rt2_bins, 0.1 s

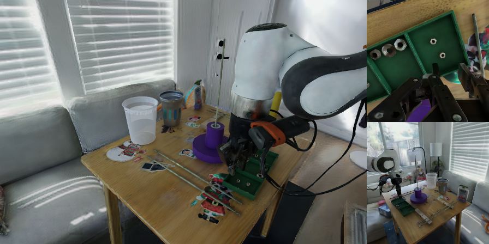R 460 79 48, 2 -2 -100, 52 85 0, 32. Camera 380 534 424, 41 -77 -48, -88 -48 2

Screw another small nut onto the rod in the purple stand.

0 128 128 128 128 128 128 163
